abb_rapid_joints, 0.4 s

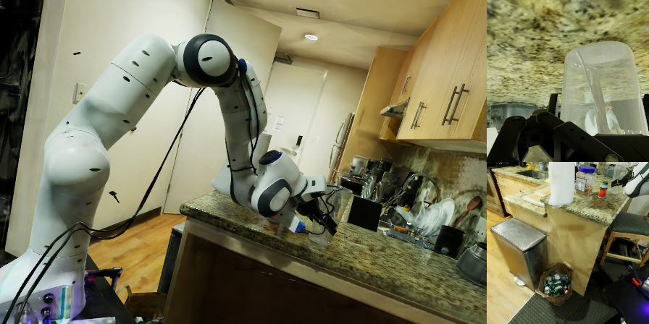R joints -11 25 -6 -125 -6 206 6, 715 -196 52, 81 -21 -55, 26 97 1, 87. Camera -211 -669 341, 71 69 -15, 70 -66 26
MoveAbsJ [-11.0,24.7,-6.2,-125.2,-6.3,205.8,6.1], vmax, fine, tool0;
g_MoveTo 86.5;

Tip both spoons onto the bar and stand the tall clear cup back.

MoveAbsJ [-11.0,24.7,-6.2,-125.1,-6.3,205.4,6.1], vmax, fine, tool0;
g_MoveTo 47.0;
